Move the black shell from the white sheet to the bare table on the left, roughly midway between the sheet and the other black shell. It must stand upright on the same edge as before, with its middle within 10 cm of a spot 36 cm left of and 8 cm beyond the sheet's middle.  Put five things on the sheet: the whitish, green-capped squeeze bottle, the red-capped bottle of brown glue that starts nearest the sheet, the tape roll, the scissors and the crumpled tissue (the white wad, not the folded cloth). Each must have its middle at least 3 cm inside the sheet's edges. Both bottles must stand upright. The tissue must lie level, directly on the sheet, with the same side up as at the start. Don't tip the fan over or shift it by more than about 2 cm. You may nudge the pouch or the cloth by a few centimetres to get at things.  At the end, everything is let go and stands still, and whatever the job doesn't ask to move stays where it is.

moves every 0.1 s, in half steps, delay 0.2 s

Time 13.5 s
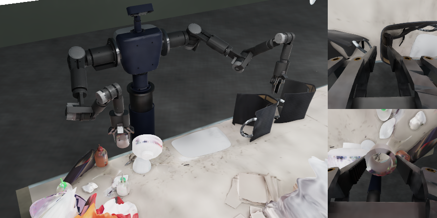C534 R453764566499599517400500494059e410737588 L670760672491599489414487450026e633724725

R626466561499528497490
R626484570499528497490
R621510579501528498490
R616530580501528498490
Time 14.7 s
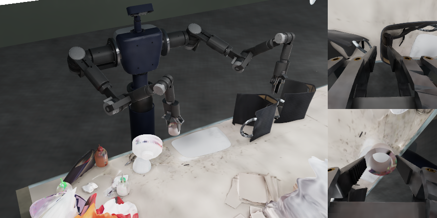C534 R519780605511598513417502556059e448742620 L670760672491599489414487450026e633724725

R540610560499518502490
R534608555501520503490
R524582545502516501490
R512560532502512501490e487516500
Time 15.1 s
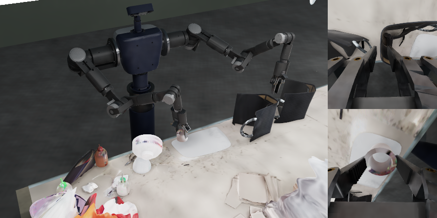C534 R530803618514598511427503568059e447751629 L670760672491599489414487450026e633724725

R504542514502506501490e485506481
R495532497
R496516495499500502517
R498504499500500500517
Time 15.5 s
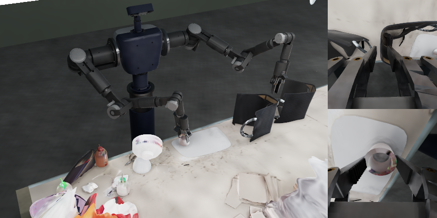C534 R533815624514598512432501573059e446755631 L670760672491599489414487450026e633724725

R500500500500500500516e494492481
R500502500500500500507e496492482
R498502492
hold
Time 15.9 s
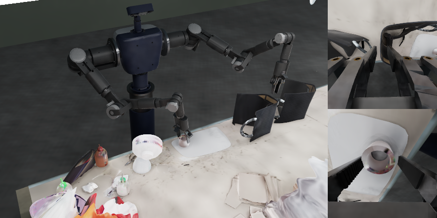C534 R533816625514598513432501573073e445755630 L670760672491599489414487450026e633724725

hold
hold
hold
hold
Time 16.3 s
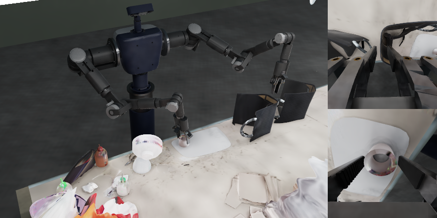C534 R533816624514598511432501573073e444755629 L670760672491599489414487450026e633724725

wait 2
R496478498
R494454494
R483428486503498495500
R466410479506496492500e470488445
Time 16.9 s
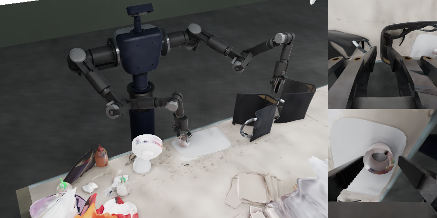C534 R532814624514598512432501573073e444755628 L670760672491599489414487450026e633724725

R431414468512494486500e437510427
R402420459514494483500
R384438458517496482500
R379450460517496482500
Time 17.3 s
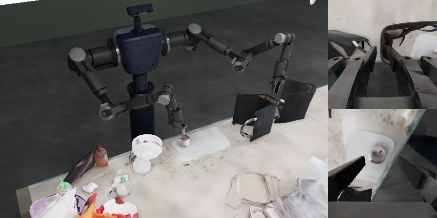C534 R521795621521596520428501570073e436755618 L670760672491599489414487450026e633724725

R373462461515496485495
R369468461514496487495
R370478459513496489483
R370482459512496491487
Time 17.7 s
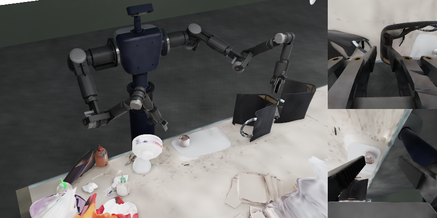C534 R496783615531589533425502566071e417763609 L670760672491599489414487450026e633724725

R368490454508496493485
R369496448505496496494
R374506435499496502495
R380516424495496504500
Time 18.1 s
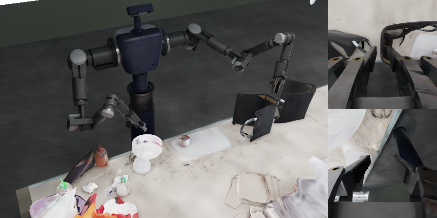C534 R468779607535584542421502562051e397768604 L670760672491599489414487450026e633724725

R403532414491496509500
R429548405486498513500
R468566412483500514500
R498584419483502516500
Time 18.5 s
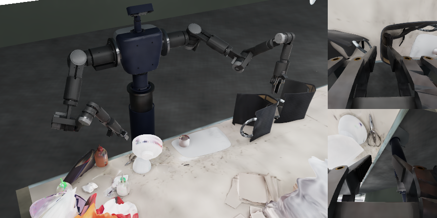C534 R446784591530587539419502558048e380766599 L670760672491599489414487450026e633724725

R520598459490500510500
R534606484493500505500
R524586506
R513558518
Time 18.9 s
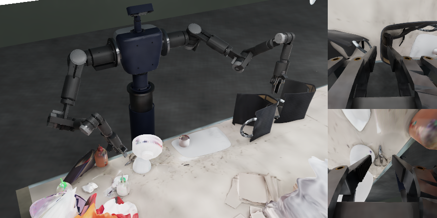C534 R447802576523593528419503559048e376764598 L670760672491599489414487450026e633724725

R507532513
R501510507
hold
hold
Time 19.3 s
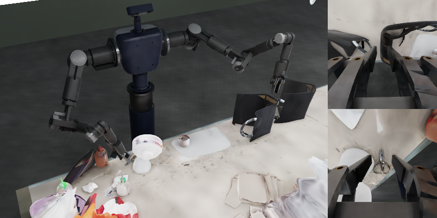C534 R450813578522593528419502558048e376769602 L670760672491599489414487450026e633724725

hold
R503504506509498496478
R505508512517496489478
R506514514521498486487
R506518514521498486500
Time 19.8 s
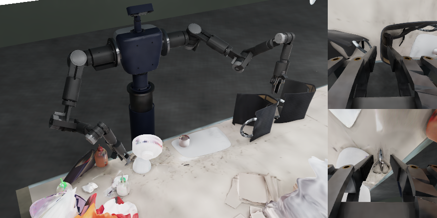C534 R450814579524592532418501557031e376769602 L670760672491599489414487450026e633724725

R507522513513500493500
R507522513
R504512509
R500504504
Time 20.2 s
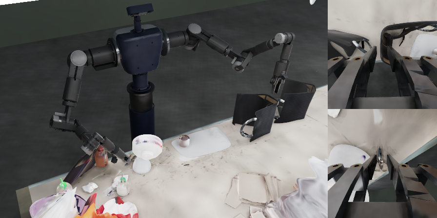C534 R451817582530585543417501556024e376770603 L670760672491599489414487450026e633724725

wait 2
R502502501
R502504501
R501504503
R501504503
hold
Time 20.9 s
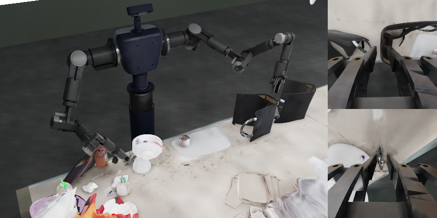C534 R452819583530585543417501556024e376771604 L670760672491599489414487450026e633724725

R502504501
R502504501
R503504504
R503504504
R501504503
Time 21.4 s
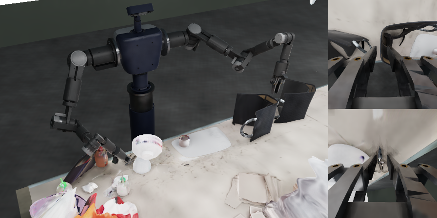C534 R452819583531585543418501557024e376772604 L670760672491599489414487450026e633724725

R500500500
hold
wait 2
R500500500500500500475
R500500500500500500475
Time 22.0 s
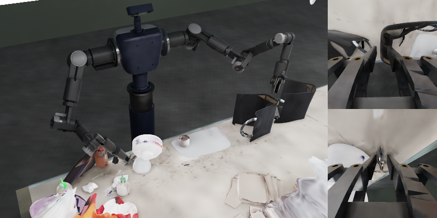C534 R453819583531585543418502557025e377772604 L670760672491599489414487450026e633724725

R502500501500500500486
R500500500500500500490
R500500500500500500490
R500500500500500500490
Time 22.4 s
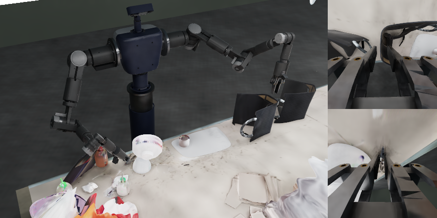C534 R452819583531585543417501556011e376772605 L670760672491599489414487450026e633724725

R491488520
R479478539
R479462568
R484448589
R518438589
R551430587
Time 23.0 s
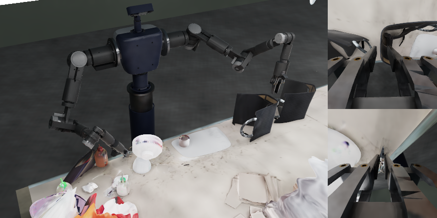C534 R449813594530585543418500557011e374775608 L670760672491599489414487450026e633724725

R587426570
R609426552
R622434534499500497490
R632442525499502497490
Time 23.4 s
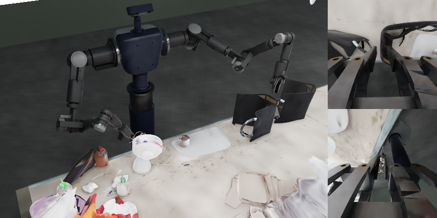C534 R461799610530585543418500557011e385777611 L670760672491599489414487450026e633724725

R638460517499514497490
R642474510499524497490
R638492509501528498490
R640504509501530498490
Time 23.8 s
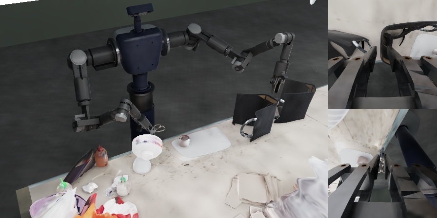C534 R488790614534585540424501565011e407771611 L670760672491599489414487450026e633724725

R634520508500528500490
R635530507500528500490
R631536509501528498490
R629542510501528498490
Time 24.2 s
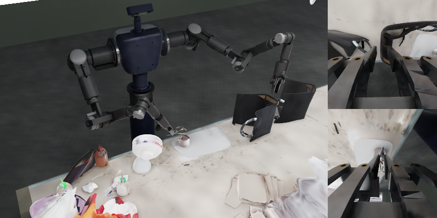C534 R518793614543585530441501581011e422768618 L670760672491599489414487450026e633724725

R626550511502526501490
R626554511502526501490
R618554513502524501490e552460521
R606554514502522501490e547454514
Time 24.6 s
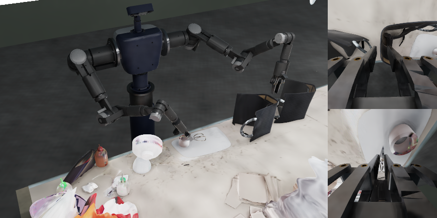C534 R545804613549585520461501592011e435764627 L670760672491599489414487450026e633724725

R570546506500518500490
R543536509500512500490
R520532506
R503528504e493494483
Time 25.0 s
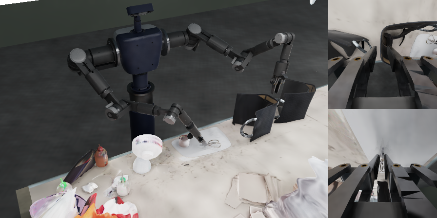C534 R564814614552584512476501597011e444757631 L670760672491599489414487450026e633724725

R499516502500500500522e488494475
R497504496499500502522
R497500496500500500520
R498500499500500500505
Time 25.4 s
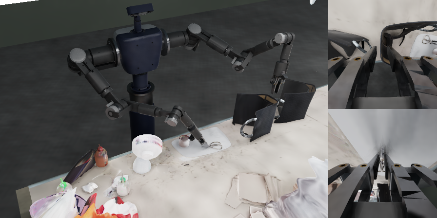C534 R566819615552584512477500597019e444756630 L670760672491599489414487450026e633724725

hold
hold
hold
R488480496
